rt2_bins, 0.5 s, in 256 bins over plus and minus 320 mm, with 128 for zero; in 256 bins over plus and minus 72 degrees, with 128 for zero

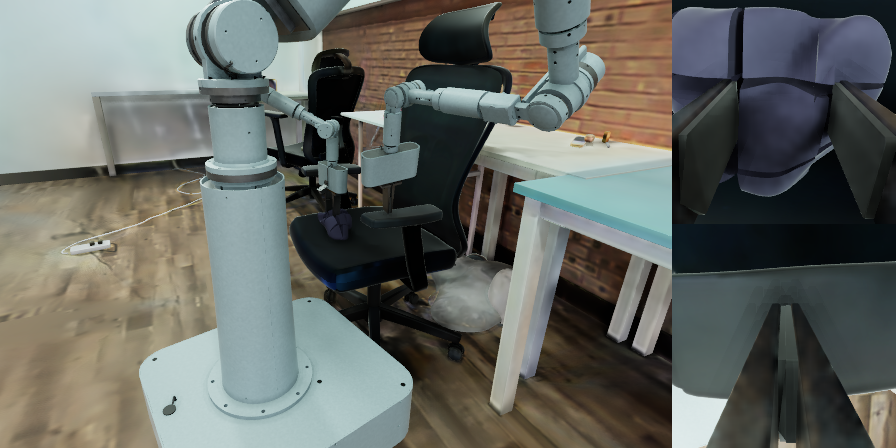R 230 50 689, 16 18 -97, 97 -23 11, 0. L 295 413 551, 0 0 -100, 10 100 0, 47. Camera -488 -717 1066, 53 76 -38, 82 -58 0

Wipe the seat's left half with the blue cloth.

0 128 128 128 128 128 128 255 128 128 126 128 128 128 122
